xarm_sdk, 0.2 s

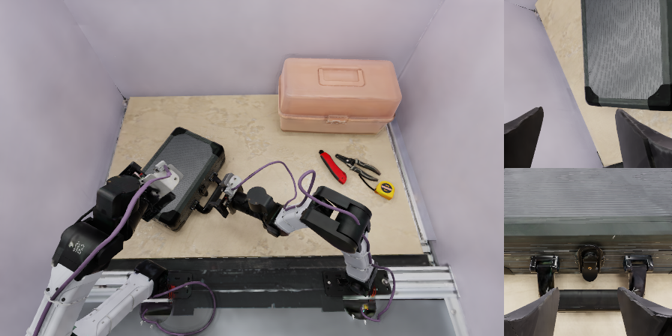R 272 132 76, 46 87 -16, 88 -47 0, 59. L 208 296 290, 83 2 -56, -42 -65 -63, 73. Camera -83 7 925, 47 0 -88, -1 -100 -1
right.set_servo_cartesian([272.2, 132.1, 75.7, 179.5, -80.7, 62.5])
right.set_gripper_position(561)
left.set_servo_cartesian([208.3, 295.8, 290.2, -131.3, -32.3, -63.8])
left.set_gripper_position(685)

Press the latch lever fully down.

finish()
